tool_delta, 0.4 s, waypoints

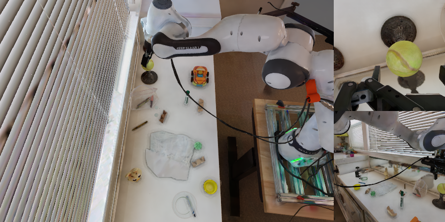R -93 830 704, -23 97 8, -35 0 -94, 88. Camera 989, 0 89 45, 100 0 0

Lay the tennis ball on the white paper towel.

R506498544500498500500
